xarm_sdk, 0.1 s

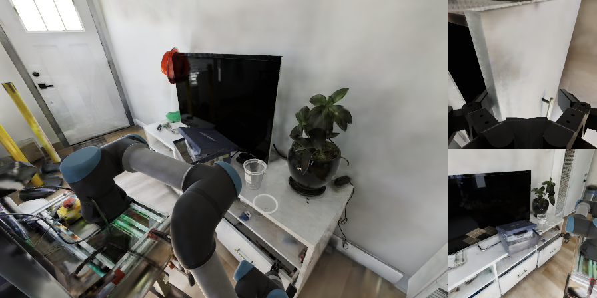R 586 265 252, -23 64 -74, -27 -77 -58, 85. Camera 641 -186 1200, -43 73 -52, 88 48 -5
arm.set_servo_cartesian([586.3, 265.1, 251.9, -141.6, 20.1, -3.9])
arm.set_gripper_position(847)

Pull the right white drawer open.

arm.set_servo_cartesian([578.2, 244.0, 255.4, -149.0, 21.9, -6.6])
arm.set_gripper_position(846)
